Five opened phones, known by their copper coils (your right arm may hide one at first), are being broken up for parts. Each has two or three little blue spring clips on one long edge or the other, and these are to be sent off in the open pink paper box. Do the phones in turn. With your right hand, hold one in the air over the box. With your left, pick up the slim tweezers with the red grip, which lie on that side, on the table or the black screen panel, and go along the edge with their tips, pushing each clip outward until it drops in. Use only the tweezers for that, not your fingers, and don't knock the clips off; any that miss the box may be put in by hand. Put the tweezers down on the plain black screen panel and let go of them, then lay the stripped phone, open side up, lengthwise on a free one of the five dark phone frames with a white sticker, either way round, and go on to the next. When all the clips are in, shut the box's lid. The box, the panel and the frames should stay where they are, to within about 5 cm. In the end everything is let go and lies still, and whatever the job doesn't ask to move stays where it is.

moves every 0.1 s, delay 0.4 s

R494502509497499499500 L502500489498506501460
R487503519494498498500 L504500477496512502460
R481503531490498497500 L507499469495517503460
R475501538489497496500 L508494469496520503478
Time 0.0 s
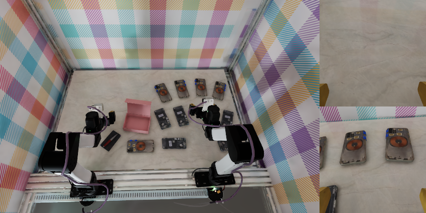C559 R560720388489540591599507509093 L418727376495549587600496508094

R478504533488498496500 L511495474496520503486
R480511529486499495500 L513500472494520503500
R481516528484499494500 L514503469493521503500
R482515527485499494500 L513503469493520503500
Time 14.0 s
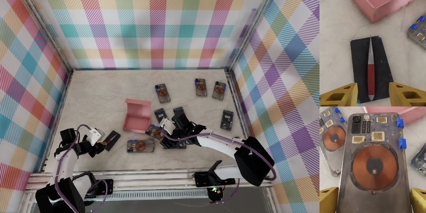C559 R506724338442579520547512587072 L426728332548571551574498433032

R448455523512496516490 L502507504
R446457523512495517490 L504513507
R446458524512495517490 L504515509
R454461522512496517490 L503513513503500502500
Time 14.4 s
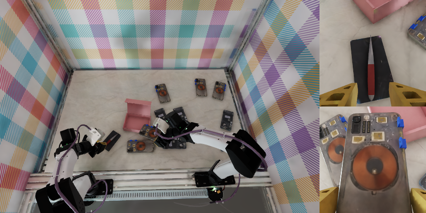C559 R498725340441579517542512590072 L426728332548571551574498433032

R461461520512497517490 L501511516505499502500
R465462518512497517490 L500510516505499502500
R467463517511497516490 L500508515505499502500
R470463515510497516490 L499505514506500502500
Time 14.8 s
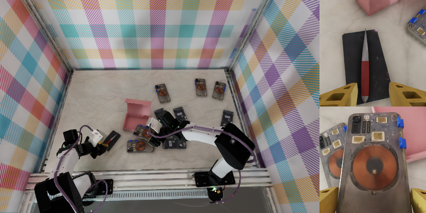C559 R489728341440579514538512592072 L427733331549573548574494433032

R472464514510498515490 L499503513506500502500
R474465513509498514490 L499504511506500502500
R475466512509498514490 L499504510505500502500
R476466512509498514490 L499504509505500502500
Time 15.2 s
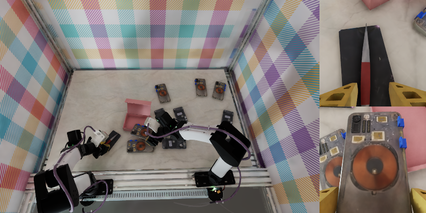C559 R487729343438577516537511592072 L428738332549573548574494433032

R476466511509498514490 L499501509505500501500
R477466511509498513490 L500499508504501501500
R478466510508498513490 L500499506503501501500
R478465510508498513490 L501499505
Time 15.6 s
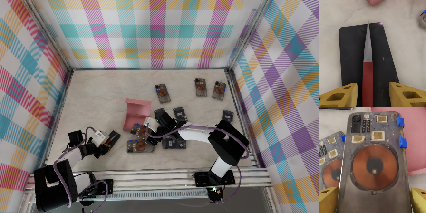C559 R486729343437576516537511592072 L428740333548573549575495434032

R478465510508498513490 L501499504
R479466510508498512490 L501499504
R482468510507498512490 L501499503
R484471509506499510490 L500499502
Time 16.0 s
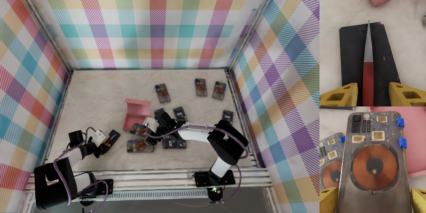C559 R486729344437576516537511592072 L427741334548572550575497434032

R488475508505499508490
R492480506504500506490
R496487503503500504490
R500494501
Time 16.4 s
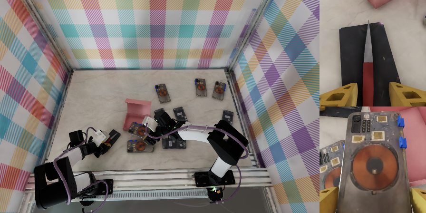C559 R482726345432571518535510593072 L428741334548572551574498433032

hold
R502503499
R502504499
R502503499
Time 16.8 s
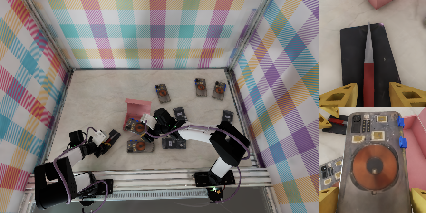C559 R480721346428566520534508594072 L428741335548572551574498433032

R502503499
R502503499
R502503499
R502503499
R502503499
R502503499
R502503499
R502503499
R502503499
R502503499 L500500501500500500468
R502503499 L500500500500500500468
R502503499 L500500501500500500487
R502503499 L500500500500500500492
R502503499 L500500500500500500492
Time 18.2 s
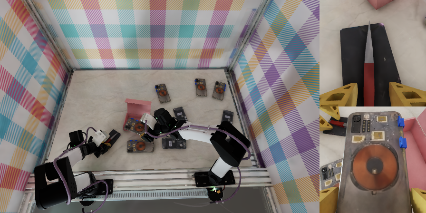C559 R480721346428566520534508594072 L428741335548572551574498433023

R502503499 L500500500500500500492
R501502500
hold
hold
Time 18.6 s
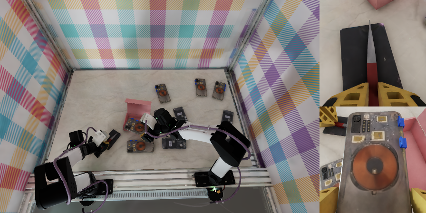C559 R480721346428566520534508594072 L428741335548572551574498433009

hold
R500503500 L499494500502500499492
R500505500 L499488499505500498492
R500507500 L496475497508503500492
R500508501 L495464494509507502492
R499509502 L495457492504513506492
R498509503 L495452493499517510492
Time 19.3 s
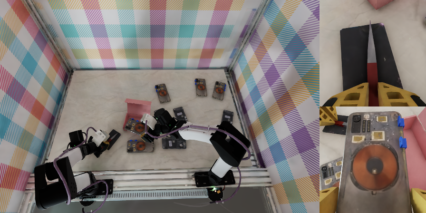C559 R480721346428567520534508594072 L427740335547571552574499433009

R497508503 L499463492496516508492
R496507504 L504469491492516510492
R496507504 L508473492489516513492
R497507504 L510467500488518516492
